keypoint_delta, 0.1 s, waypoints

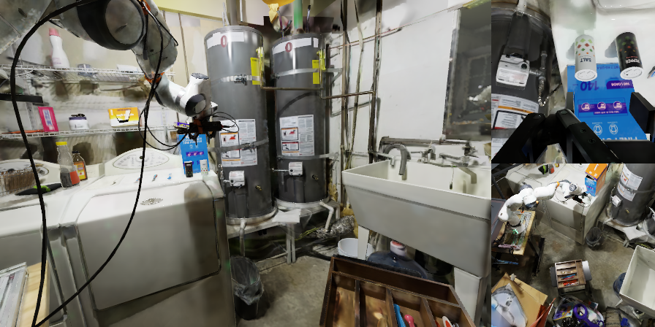R -223 47 999, -18 77 62, -96 0 -28, 55. Camera 244, -1 17 99, 100 6 0

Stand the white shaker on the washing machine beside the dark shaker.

R500495500494499501503498503
